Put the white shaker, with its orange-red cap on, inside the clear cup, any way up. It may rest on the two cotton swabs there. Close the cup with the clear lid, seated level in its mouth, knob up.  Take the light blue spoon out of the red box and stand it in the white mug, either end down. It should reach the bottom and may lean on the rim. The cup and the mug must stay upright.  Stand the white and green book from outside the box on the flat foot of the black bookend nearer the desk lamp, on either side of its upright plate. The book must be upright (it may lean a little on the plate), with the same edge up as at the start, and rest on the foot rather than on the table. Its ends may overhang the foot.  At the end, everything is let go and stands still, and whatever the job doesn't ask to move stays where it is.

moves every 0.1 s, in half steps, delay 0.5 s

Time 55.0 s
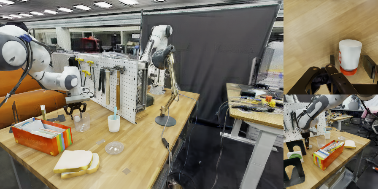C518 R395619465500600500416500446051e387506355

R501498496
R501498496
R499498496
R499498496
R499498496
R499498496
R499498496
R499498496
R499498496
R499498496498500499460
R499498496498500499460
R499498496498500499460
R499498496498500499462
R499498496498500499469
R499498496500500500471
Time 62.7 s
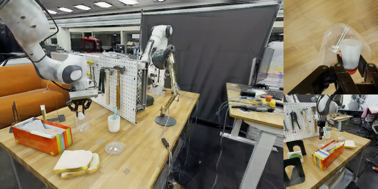C518 R414602437491599509416497446029e400468337

R509500505
R506502500
R503504497
R499504496
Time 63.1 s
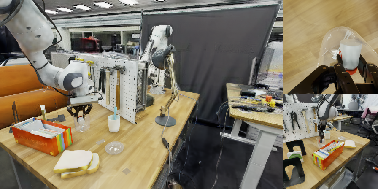C518 R414607438491599510416497447029e401472339

R499502496
R499500496
R499500496
R499498496
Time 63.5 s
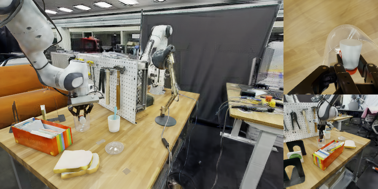C518 R415606440492599512416500446029e401472339

R499498496
R499498496
R499498497
R499498497
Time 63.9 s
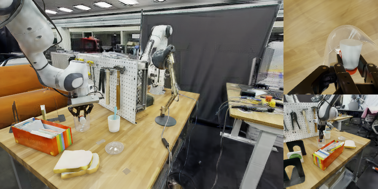C518 R415607439493599512416500446029e401472340

R499496497
R499496497
R501496498
R501496498
R501496498
R501496498
R501496498
R501496498
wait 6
R500500500499500502514
R500500500499500502509
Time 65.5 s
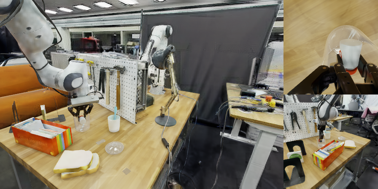C518 R415607439493599512416500446029e401472339

R500500500499500502509
hold
hold
R496500501
R496500501
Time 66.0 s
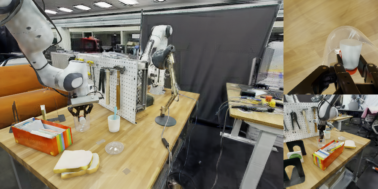C518 R415607439493599512416500446035e401472339

R496500501
R496500501
R496500501
hold
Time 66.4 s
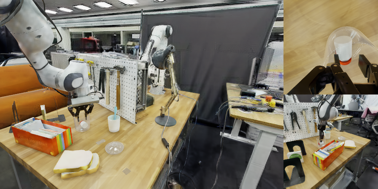C518 R416607439493599512416500446038e401472339

R499478502
R499454502
R510414495
R520382485
R558396452497502497500
R590422418493502496500
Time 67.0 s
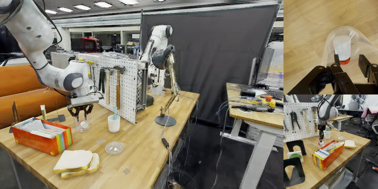C518 R415606439492599511416499445038e402471339

R615466389491502495500
R630502377491502495500
R634522376491500495500
R631528379492500493500
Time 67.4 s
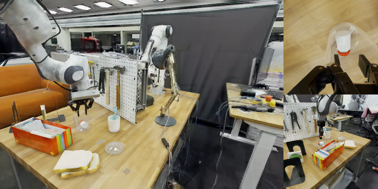C518 R418594439492599511416500445038e402466334

R631524386492500493500
R630520389492500491500
R630518396495500490500
R627518397495498490500
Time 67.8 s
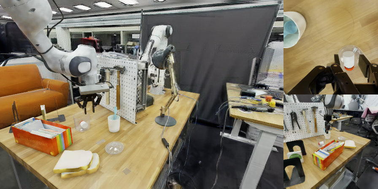C518 R437590423494600506416499446038e406459327

R601528418495498490500
R579540440497498491500
R546550471498498493500
R525558494500498494500
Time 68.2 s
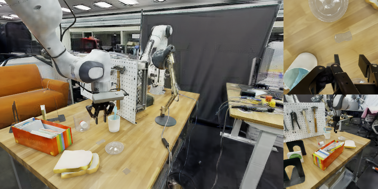C518 R457594406495600502416497447038e412459322

R515550507502498494500
R515538511503498492500
R516524514503498492500
R516514514503498492500
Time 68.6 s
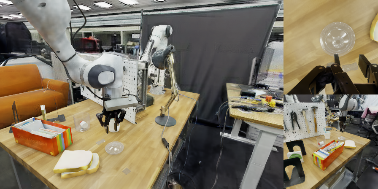C518 R470597393497600499415497447038e416459319

R516512514503500492500
R516510514503500492500
R513512511
R510510508
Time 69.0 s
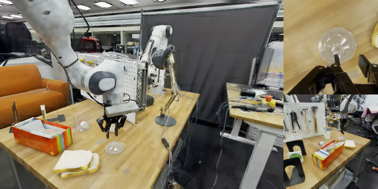C518 R470602392497600498416496446038e418461320

R506508506
R505504504
R503500503
hold
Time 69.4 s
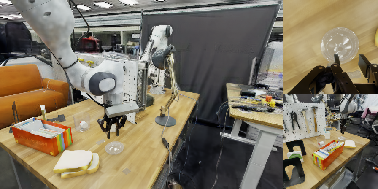C518 R471602393499600500416499445038e418462321

hold
hold
hold
hold
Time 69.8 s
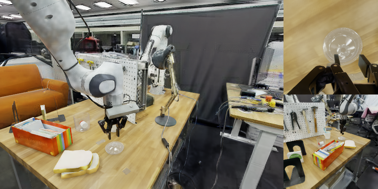C518 R472604394500600500416500446038e418463322

R499520497499498502508
R499542497499498502508
R501558498499500502505
R504570501
R506564502
R507554504
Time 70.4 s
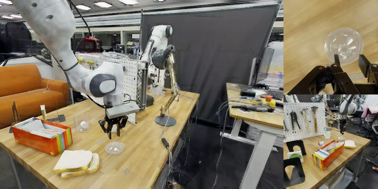C518 R472604394500600500416500446040e418464322

R506532506
R506516506
R506504506
R504498506
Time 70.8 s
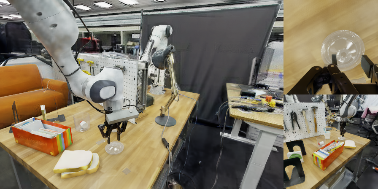C518 R471612393499600499416499446046e420467324

R503498503
hold
hold
hold
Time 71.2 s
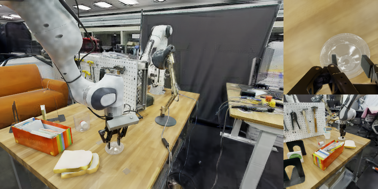C518 R471616393499600499416498446046e422470326

R500500500500498500460
R500500500500498500460
R500500500500500500460
R500500500500500500467
R500500500500500500474
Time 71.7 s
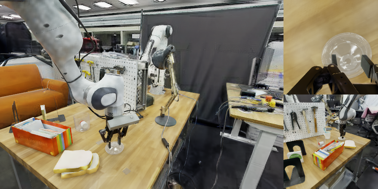C518 R472616394499600499416499446046e422470326

R500500500500500500474
R500500500500500500474
hold
hold
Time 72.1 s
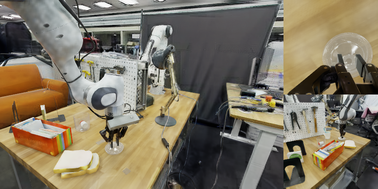C518 R472616394500600499416499446026e422470326

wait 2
R498478499
R497454501
R476418509
R454386516
R403382531
R361390538
R331408545
R324424549
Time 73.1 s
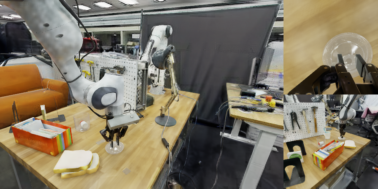C518 R473614395500600500416500446026e420469325

R334432556
R348434563
R365434575
R380434588
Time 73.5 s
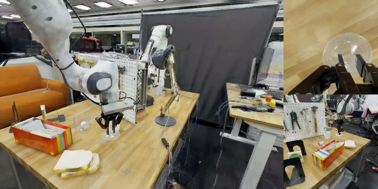C518 R460600405501600501416501446025e413462325

R392438603
R399446612
R425486593
R447528571
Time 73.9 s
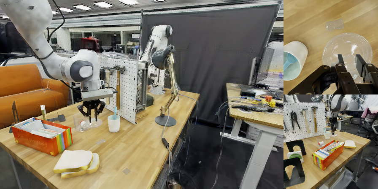C518 R436592417500600501416501445025e403458326

R474556540
R494566519
R501546509
R503522509
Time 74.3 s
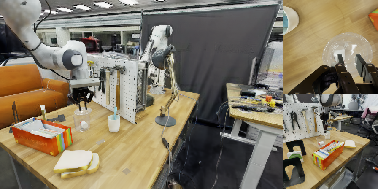C518 R419583433501600501416501445025e397459330

R503502509
R504492508
R503492505
R501494503
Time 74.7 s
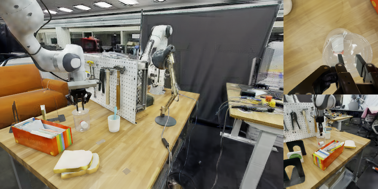C518 R416591436500600499416499446025e396464335

R501496498
hold
R499498496
R499498497
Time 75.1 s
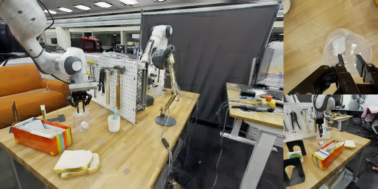C518 R416592438500600500416500446025e397466337

R497498497
R497498497
R496498499
hold
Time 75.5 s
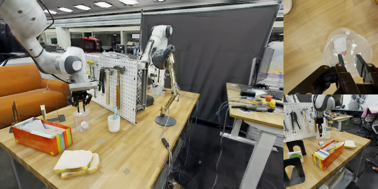C518 R416592438500600500416500446025e397466337

hold
hold
hold
hold
R502500501
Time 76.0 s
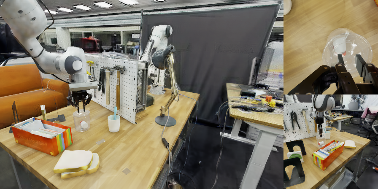C518 R416592438500600499416499446025e397466337

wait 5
R501506503
R501512503
R501514503
R501520503
R501524503
R501520504
R502516507
R503510509
R503508509
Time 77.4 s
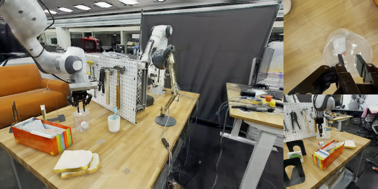C518 R416592437500600499416499446025e397467337

R502508507
R502508507
R502506507
R502506507
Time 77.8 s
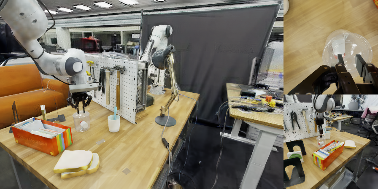C518 R416594437499600498416498446025e398467337

R503504505
hold
hold
hold
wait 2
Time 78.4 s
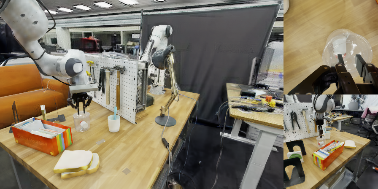C518 R416595438499600499416499446025e398468338

R501498498500500500534
R501498498500500500534
R501498498500500500534
R501498498500500500525
R501498498500500500516
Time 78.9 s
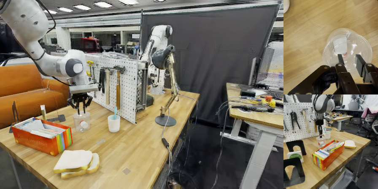C518 R416595438499600499416499446025e398468338

R501498498500500500507
hold
hold
hold
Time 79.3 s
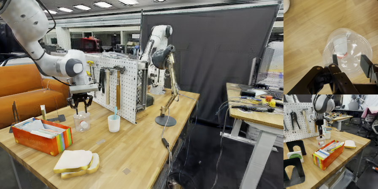C518 R416595438499600499416499446052e398468338

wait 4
R498478499
R498458499
R497428491
R494404479
R490400467
R485404457
R480424451
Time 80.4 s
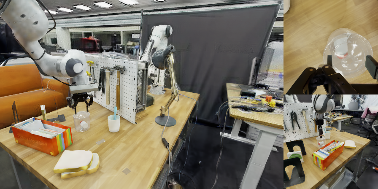C518 R417594438500600500416500446060e397467337

R478442453496500505500
R480466460496500505500
R482484466496500505500
R482496473496500507500
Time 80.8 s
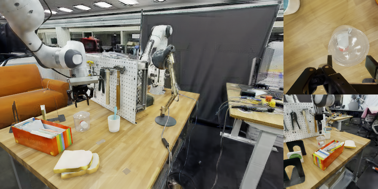C518 R418581439502600501416502446060e396462333

R482500477496500507500
R484500480496500507500
R485498482496500505500
R486496485
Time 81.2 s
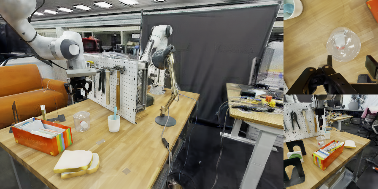C518 R417574436503600501416503446060e395457329

R491494489
R494496494
R499498497
hold
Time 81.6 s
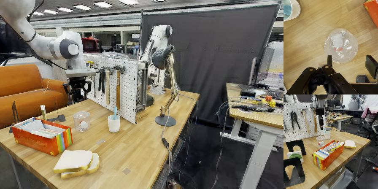C518 R416574434501600500415501447060e394456328

hold
hold
hold
hold
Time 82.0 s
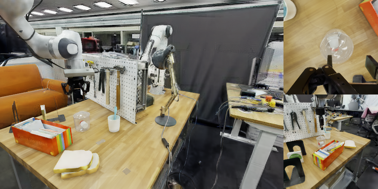C518 R415573433500600499415500447060e394455328

hold
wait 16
R501498504
R501498504
hold
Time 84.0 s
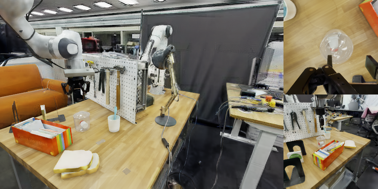C518 R415574433500600499416500446060e394455327

done
